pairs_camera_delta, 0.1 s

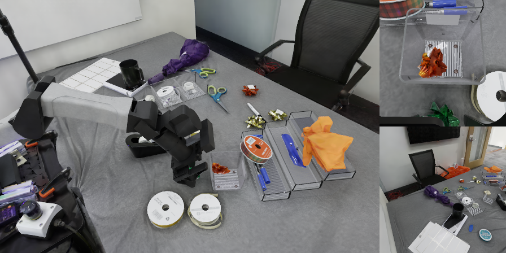R 4 143 725, 59 60 54, 0 67 -74, 68. Camera 624, -6 -74 -67

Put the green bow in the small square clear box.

position x=-1 y=+6 z=+8 rotation rx=+0.0 ry=-0.6 rz=+0.5 grip=-5
